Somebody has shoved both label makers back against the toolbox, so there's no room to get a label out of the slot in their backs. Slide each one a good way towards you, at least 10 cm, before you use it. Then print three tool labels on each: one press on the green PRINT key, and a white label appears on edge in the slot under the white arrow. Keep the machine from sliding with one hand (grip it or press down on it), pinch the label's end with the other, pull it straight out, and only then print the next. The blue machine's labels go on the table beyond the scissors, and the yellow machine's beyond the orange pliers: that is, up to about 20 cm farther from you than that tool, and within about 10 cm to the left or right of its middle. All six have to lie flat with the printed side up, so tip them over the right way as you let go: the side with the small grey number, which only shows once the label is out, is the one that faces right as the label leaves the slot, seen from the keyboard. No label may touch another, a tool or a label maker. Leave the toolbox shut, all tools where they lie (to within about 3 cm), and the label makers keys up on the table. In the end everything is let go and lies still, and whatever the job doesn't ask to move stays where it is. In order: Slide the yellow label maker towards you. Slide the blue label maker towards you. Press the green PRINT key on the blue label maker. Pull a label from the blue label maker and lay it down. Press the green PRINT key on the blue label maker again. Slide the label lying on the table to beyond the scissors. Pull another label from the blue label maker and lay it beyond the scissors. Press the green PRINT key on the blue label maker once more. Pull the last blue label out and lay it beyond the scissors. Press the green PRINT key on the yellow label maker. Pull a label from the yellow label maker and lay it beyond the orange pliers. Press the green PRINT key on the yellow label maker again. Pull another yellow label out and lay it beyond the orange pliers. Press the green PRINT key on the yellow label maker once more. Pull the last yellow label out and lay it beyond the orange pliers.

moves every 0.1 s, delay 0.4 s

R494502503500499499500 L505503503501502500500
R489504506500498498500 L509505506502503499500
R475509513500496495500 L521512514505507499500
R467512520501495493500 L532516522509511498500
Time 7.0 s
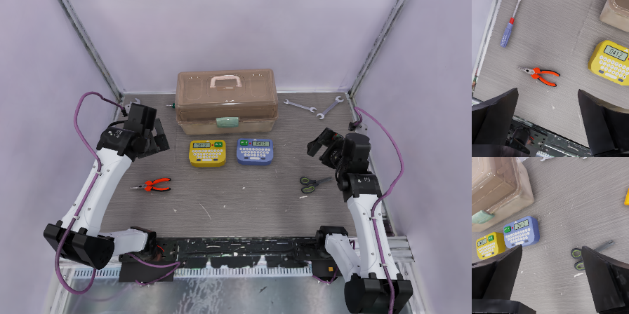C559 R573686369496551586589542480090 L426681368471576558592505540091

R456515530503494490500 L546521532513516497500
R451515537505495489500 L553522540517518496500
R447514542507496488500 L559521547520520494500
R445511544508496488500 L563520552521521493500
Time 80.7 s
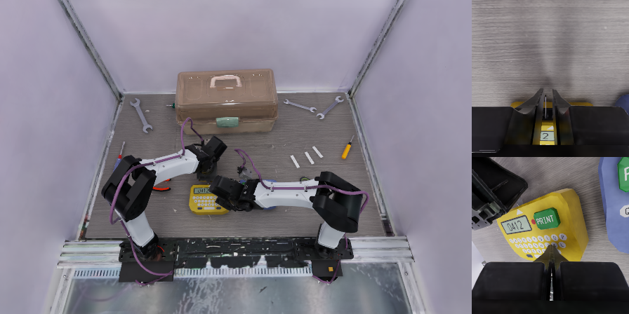C559 R485728340467582546581550469000 L473736367500593537600499501013

R582568469486496459500 L496505495
R582568469486496459500 L497503497
R582568468486496459500
R582568468486496459500
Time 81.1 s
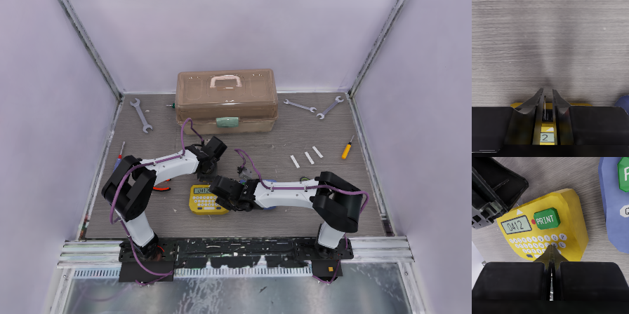C559 R485728340467582546581550469000 L473737367500593537600499501013

R582568469486496459500
R582568469486496459500 L500500500500500500487
R582568469486496459500 L500500500500500500487
R582568468486496459500 L500500501500500500494
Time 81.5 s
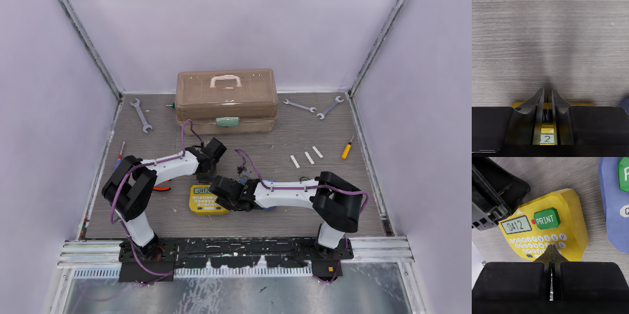C559 R485728340467582546581550469000 L473738366499593536600500501013

R582568468486496459500
R582568469486496459500 L501498505502500499500
R582568469486496459500 L502496509504500499500
R582568469486496459500 L503494514506499498500
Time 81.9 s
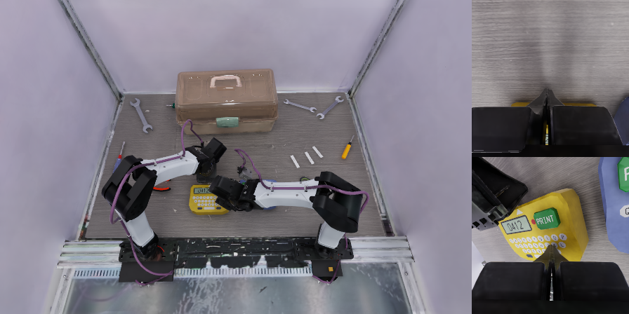C559 R485728340467582546581550469000 L473738366499593536600500501001

R582568468486496459500 L505491520509498497500
R582568468486496459500 L505491528509498497500
R582568469486496459500 L505491535509498497500
R582568469486496459500 L506491542509498497500
R582568469486496459500 L506491549509498497500
R582568468486496459500 L506491550509497497500
R582568468486496459500 L505491546508498497500
R582568468486496459500 L504491533507499497500
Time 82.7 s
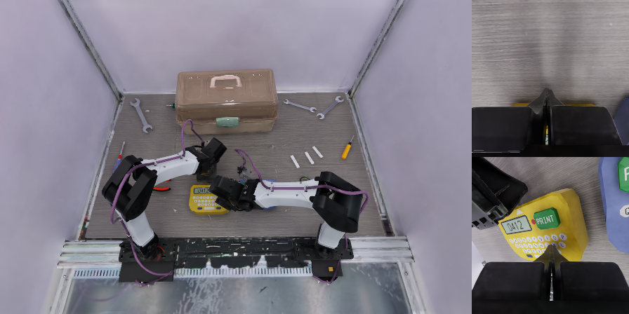C559 R485728340467582546581550469000 L473738367500593536600501500000

R582568469486496459500 L504490520505500498500
R582568469486496459500 L504489514504500498500
R582568468486496459500 L504490512504499498500
R582568468486496459500 L504490512504499498500
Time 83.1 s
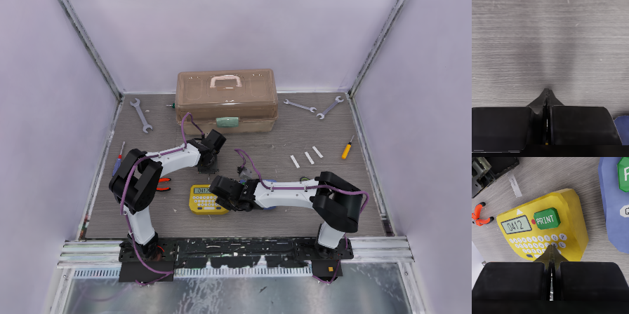C559 R485728340467582546581550469000 L473738377499592540600500502000

R582568469486496459500 L504490512503499497500
R582568468486496459500 L504490511503499498500
R582568468486496459500 L503493508
R582568468486496459500 L501497503
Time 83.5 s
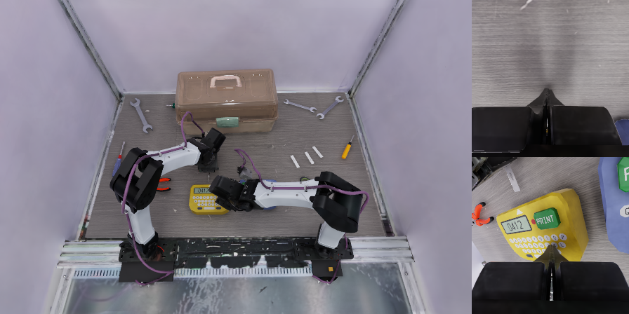C559 R485728340467582546581550469000 L473738378500591541600500501000

R582568469486496459500
R582568468486496459500 L499501499
R582568468486496459500 L499501499
R582568469486496459500 L499501499
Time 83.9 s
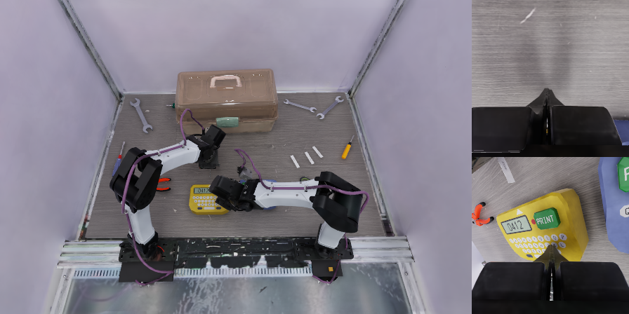C559 R485728340467582546581550469000 L474736381501590544600498502000

R582568469486496459500 L499501499
R582567469486496459500 L499501499
R582568468486496459500 L499501499
R582568468486496459500 L499501499
R582568469486496459500 L499501499
R582568469486496459500 L499501498
R582568468486496459500 L499501498
R582568468486496459500 L499501498
R582568469486496459500 L499501498
R582568468486496459500
R582568468486496459500
R582568469486496459500
R575562471487496462500 L498498498
R568556474488496465500 L496495498
R555545479490497472500 L492488498
R542534484493498479500 L489480498
R531526487495498484500 L479468499501498494500
R518517492497499490500 L472456501503497489500
R512506495498499494500 L461456504506491475500
R505495498499500497500 L453467503507486464500
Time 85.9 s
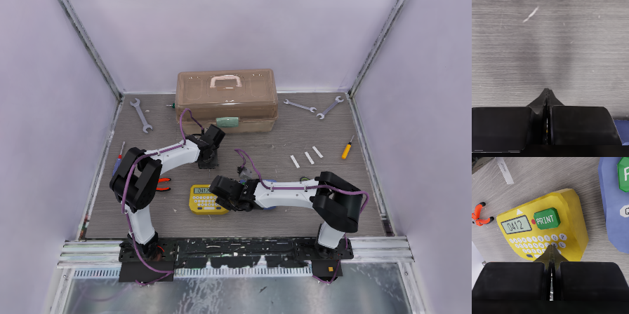C559 R485728340467582546581550469000 L473736381500591542600499503000

R506486498499500496500 L450483502506484456500
R506477498499499496500 L456488509508484451500
R506473509498494491500 L465491520511487452500
R503470522498489488500 L470492528514489454500
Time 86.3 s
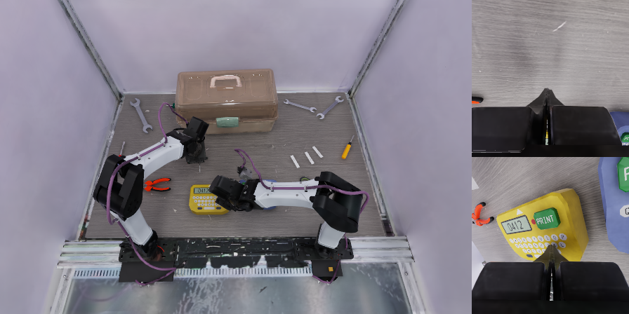C559 R485728340467582546581550469000 L461726383505589545598488513000

R503474534497483483500 L478498534514496465500
R509489542496480476500 L484507536512501475500
R514511529495481476500 L490515534510505484500
R516521514495483479500 L492514535510507490500
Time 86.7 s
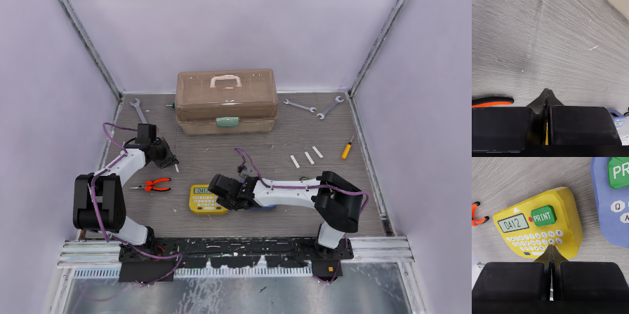C559 R486725340470585544584545469000 L438727383525582552580453537000

R515521500497487486500 L495505534512507494500
R509515499498491492500 L497501530513506497500
R505512501500494496500 L504497521512506498500
R505515502500496497500 L507496515510506498500
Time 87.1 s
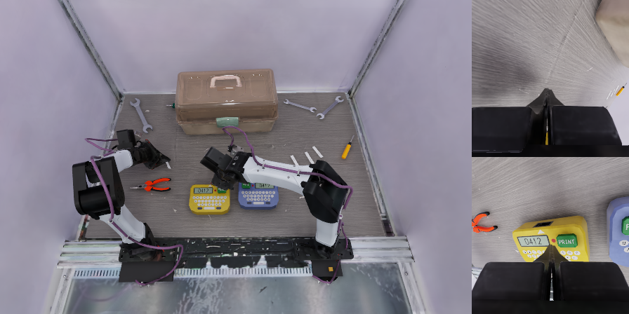C559 R485721353478589539592532479000 L429735390537574556563436543000

R512524498498497493500 L507496512508505498500
R518530495495497489500 L507498509507505498500
R522533493494498487500 L505497507506504498514
R525536491493498485500 L504495505505504498511
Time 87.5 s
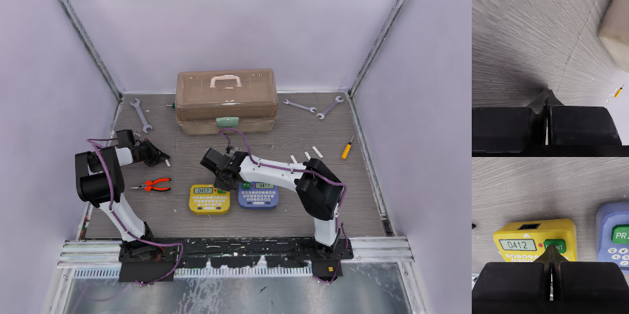C559 R487725352482592535596525485000 L426740396540571559562432539000

R525536491493498485500 L502494503504503499521
R525535491493498485500 L500496501502503500511
R520527494494498488500 L499495500502502501510
R515519496496498491500 L497496499
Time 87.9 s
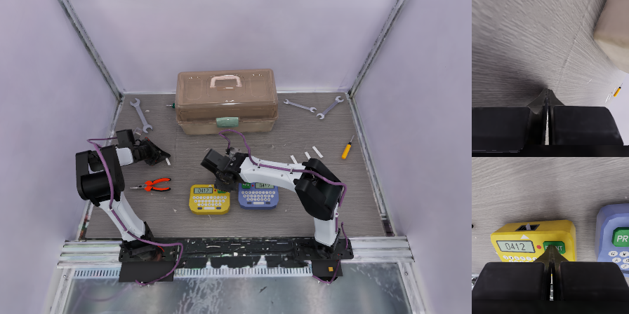C559 R487726352481592535596525486000 L427739397542568561562430535006

R509502500498498495500 L495493498
R503486503500498498500 L494490497
R502480496501503503500 L495480492500503504500
R501475488503507508500 L497470488500504507500
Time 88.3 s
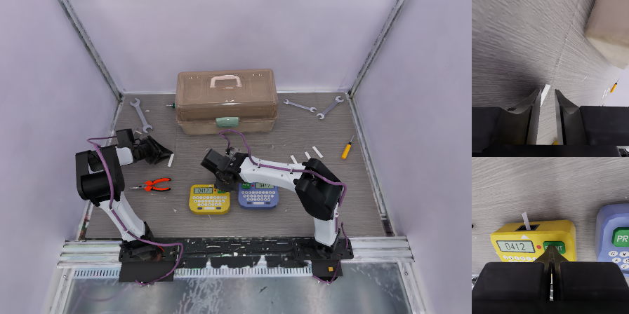C559 R487726352481592535596525486000 L428738398544565561561428533022

R500481478506513514500 L519465476499511516506
R498484472508518520500 L541462468499517525506
R493490478510519521500 L560465460497522532507
R489496488510519520500 L568473453494524535500
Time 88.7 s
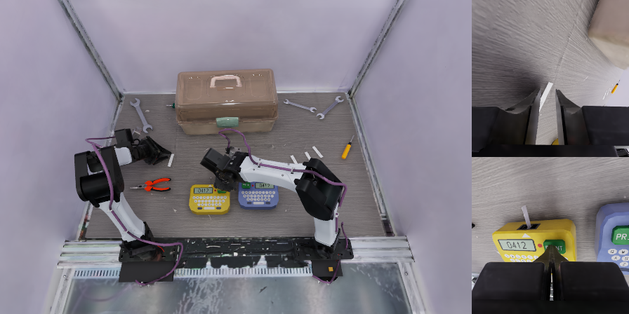C559 R487725352481592535596525485000 L427737396543568560562430535023

R489500503509516516500 L560481449492520537500
R490501509507512511500 L551484450491517539500
R492499513507508508500 L546487455493514537500
R494500512506505506500 L543488459494512534500
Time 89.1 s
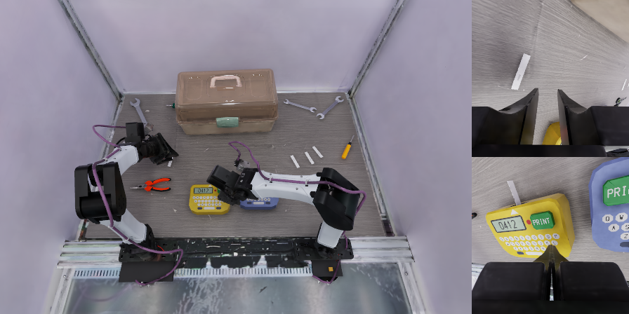C559 R489726340475588540590537475000 L440727388535578552581447524030

R500507509504503502500 L533501471495505525505
R504512506503502499500 L525514479495500519505
R517522499500501491500 L516520487497496511500
R530531492497500485500 L513517494499495506500
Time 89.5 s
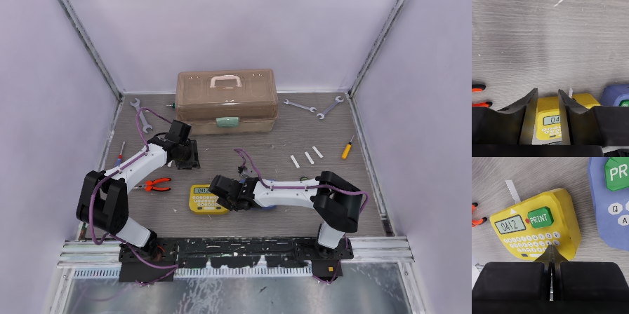C559 R487728339470584545583546469000 L462722373518590540598480502031

R542540487494499478500 L513509500502495501500
R553549482492498473500 L514505502502497499500
R563557477489497467500 L512501504503497498500
R574566471487496462500 L510499505503498498500
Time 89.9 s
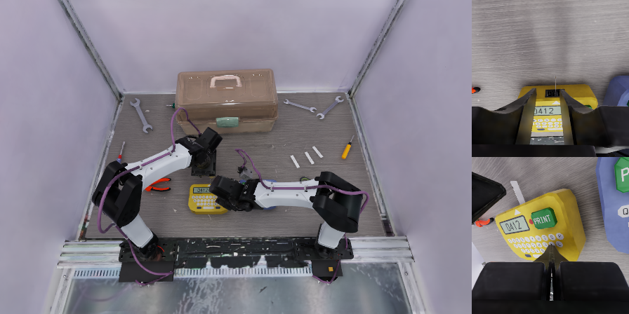C559 R485728340467582547581550469000 L472726366502594534600499496036

R579569468486496459500 L509497505503498498500
R584573466485495457500 L509497504503499498500
R582568468485496458500 L509497504503499497500
R582567469485496459500 L509497504502500497500
